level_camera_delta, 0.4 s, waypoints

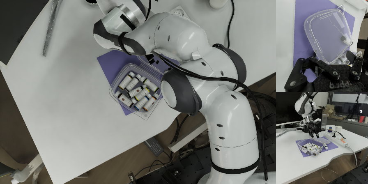R 38 1372 441, 42 82 -39, 45 -56 -70, 88. Camera 1408, 0 98 22, 100 0 0

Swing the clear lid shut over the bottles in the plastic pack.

R515467513515521493500
